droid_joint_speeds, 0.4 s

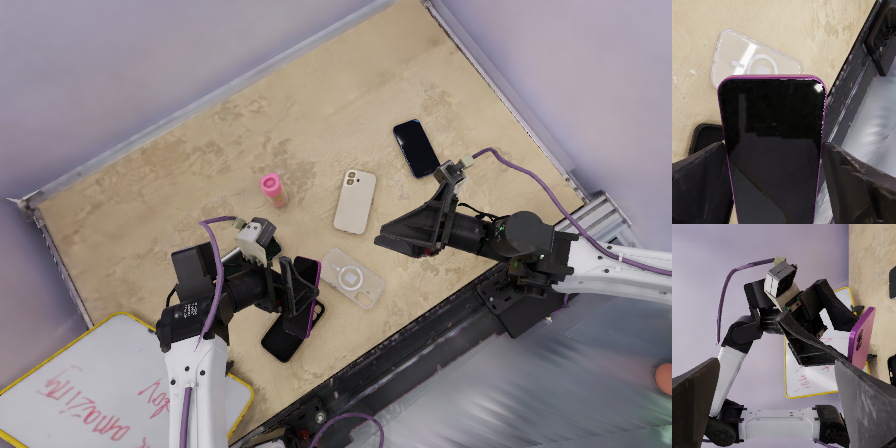R joints 43 47 20 28 1 90, 228 -61 264, 76 65 -2, -1 -1 -100, 89. L joints -16 90 64 -48 49 15, 243 108 149, -5 -78 -62, -60 -47 64, 71. Camera 185 62 837, 17 -11 -98, -54 -84 0

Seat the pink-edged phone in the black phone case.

[0.00, 0.00, 0.00, 0.00, 0.00, -0.01, 0.00, -0.14, -0.26, -0.30, 0.08, -0.53, 0.35, 0.36]
